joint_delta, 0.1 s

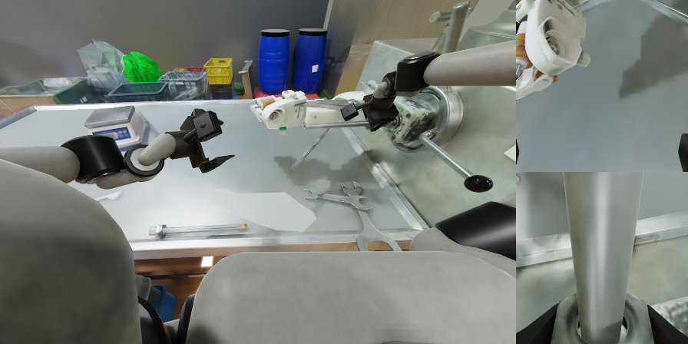R joints 27 143 52 -111 33 28 -58, 588 -346 266, 31 -30 -90, 95 4 31, 46. L joints -77 95 -90 -129 25 -19 -7, 419 145 318, 63 -69 -34, -70 -31 -64, 89. Torso joints 678. Base. Camera 64 59 566, 70 0 -72, -1 -100 0

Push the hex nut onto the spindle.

R498500497504497487490455 L500500500500500500500501 B500500500
